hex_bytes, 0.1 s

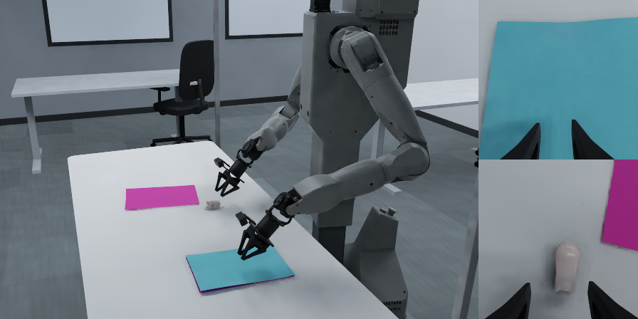R -76 797 1808, -62 72 -31, -44 1 90, 49. L 12 810 1344, -66 72 -21, -30 0 95, 27. Base. Camera 869, 0 34 94, 100 0 0

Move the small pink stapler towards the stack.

7FA8688347997FD820720800800800800800800B0A800800800
